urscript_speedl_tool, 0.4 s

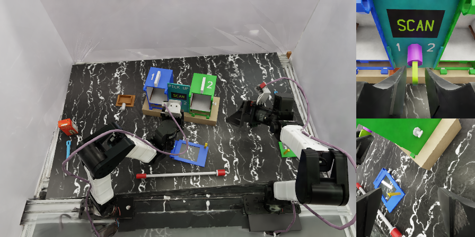R 207 837 500, -71 42 57, 69 58 43, 89. L -26 849 542, 20 10 98, 98 -3 -19, 26. Camera 967, -2 86 51, 100 3 0

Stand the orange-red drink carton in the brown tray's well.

speedl(in_tool([0.000, 0.000, 0.000, 0.00, 0.00, 0.00]), a=5) # right
rq_move(0) # right
speedl(in_tool([0.042, -0.017, -0.085, 0.02, -0.04, 0.00]), a=5) # left
rq_move(179) # left
